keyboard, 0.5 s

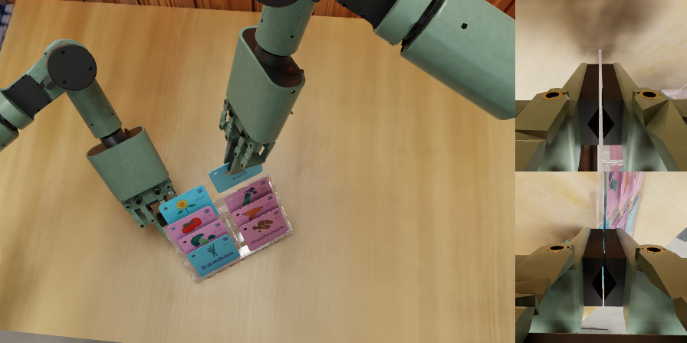R -48 566 182, -27 91 -31, 45 -17 -88, 1. L -181 747 110, 32 72 -62, 89 0 46, 2. Camera 781, -3 96 28, 100 3 0

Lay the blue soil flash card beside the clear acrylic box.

R> d4 f14 s36 k8 e1 j3 x1 L> x2
